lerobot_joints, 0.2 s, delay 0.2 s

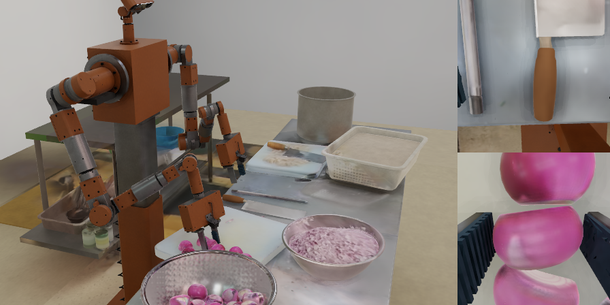R joints 116 -82 -115 -99 6 107 45, 398 -234 43, 28 -10 -96, -34 -94 0, 50. L joints -94 -94 147 -126 13 121 -47, 350 185 115, 27 -2 -96, -3 -100 1, 87. Camera 988 -1677 933, -32 88 -34, 94 34 0
{"right_j1.pos": 116.0, "right_j2.pos": -82.1, "right_j3.pos": -115.3, "right_j4.pos": -99.4, "right_j5.pos": 6.4, "right_j6.pos": 107.1, "right_j7.pos": 44.8, "right_grip.pos": 57, "left_j1.pos": -93.8, "left_j2.pos": -93.8, "left_j3.pos": 146.6, "left_j4.pos": -126.5, "left_j5.pos": 13.5, "left_j6.pos": 121.4, "left_j7.pos": -47.4, "left_grip.pos": 99}

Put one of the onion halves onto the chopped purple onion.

{"right_j1.pos": 120.5, "right_j2.pos": -83.2, "right_j3.pos": -114.0, "right_j4.pos": -102.4, "right_j5.pos": 6.9, "right_j6.pos": 114.8, "right_j7.pos": 43.6, "right_grip.pos": 9, "left_j1.pos": -93.8, "left_j2.pos": -93.8, "left_j3.pos": 146.6, "left_j4.pos": -126.5, "left_j5.pos": 13.5, "left_j6.pos": 121.4, "left_j7.pos": -47.4, "left_grip.pos": 100}
